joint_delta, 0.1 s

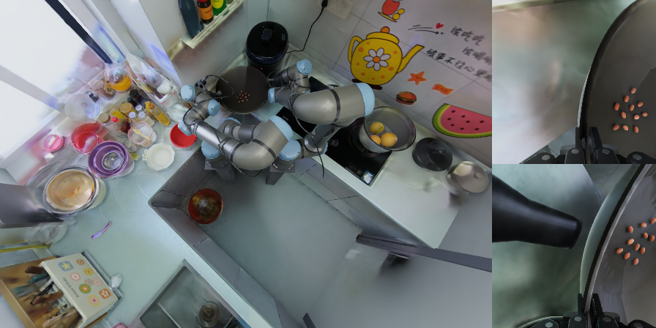R joints -75 -91 -135 -19 118 194, 449 -95 119, 20 57 -80, -19 82 53, 7. L joints -36 -49 -149 -74 57 23, 337 200 126, 45 -34 -82, 40 -75 53, 8. Camera -344 -14 1161, 25 3 -97, 4 -100 -2

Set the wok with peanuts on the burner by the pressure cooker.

R485519489488503491494 L490528496478499496492
